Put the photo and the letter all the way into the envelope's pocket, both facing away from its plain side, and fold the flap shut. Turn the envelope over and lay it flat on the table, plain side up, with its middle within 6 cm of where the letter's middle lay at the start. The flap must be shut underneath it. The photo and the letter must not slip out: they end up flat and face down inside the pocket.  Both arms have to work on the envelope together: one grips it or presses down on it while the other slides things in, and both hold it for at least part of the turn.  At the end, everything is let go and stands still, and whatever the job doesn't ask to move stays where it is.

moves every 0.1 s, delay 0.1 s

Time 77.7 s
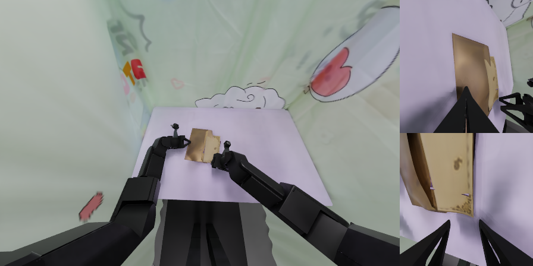C560 R520650289468594512593534484053e591599236 L484652322573561532568430478000e439606231

R515502540502503500500 L498502500
R510502534 L498503500
R508503525 L498503500
R504502522 L498503499
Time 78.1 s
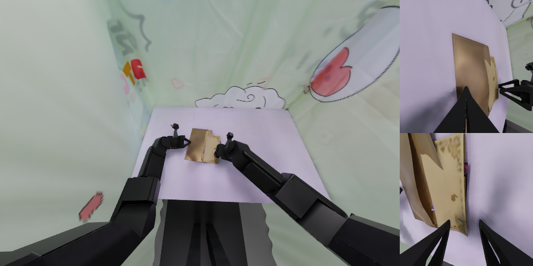C560 R525651301469594514593533483053e591598242 L484652322573561532568430478000e439606231

R501501519 L498503499
R501501516 L498503500
R501500513 L498503500
R501500512 L498503499
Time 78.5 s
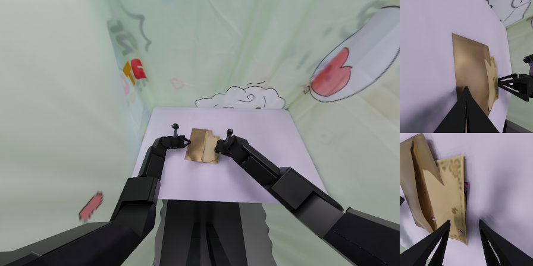C560 R526652307469594514593533483053e590597246 L484652322573561532568430478000e439606231

R501500512 L498503499
R501499512 L498503500
R501500511 L498502500
R500499510 L498503499
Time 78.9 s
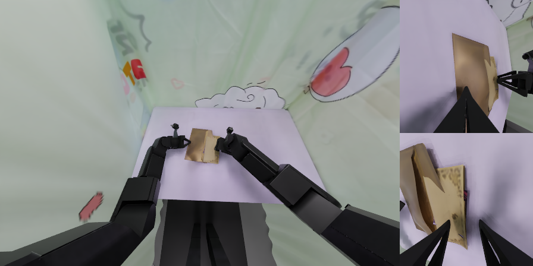C560 R526652310469594514593533483053e590597248 L484652322573561532568430478000e439606231

R500499507 L498503499
R500499505 L498502500
R500499504 L498503500
R500499504 L498502500
